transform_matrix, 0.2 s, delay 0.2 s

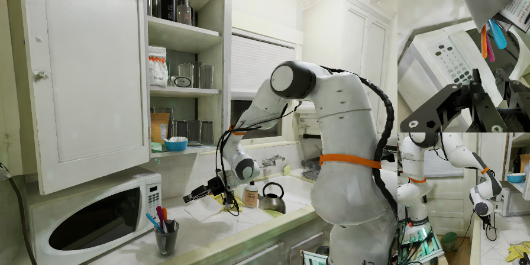R 543 -156 171, 77 54 -35, -29 78 56, 26. Camera 179 560 541, 39 -91 -10, -92 -39 0
matrix: -0.572 -0.287 0.769 0.543 0.333 0.775 0.537 -0.156 -0.750 0.563 -0.348 0.171; gripper: 0.026

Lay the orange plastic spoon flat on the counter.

matrix: -0.533 -0.353 0.769 0.555 0.296 0.774 0.560 -0.144 -0.793 0.526 -0.308 0.167; gripper: 0.027
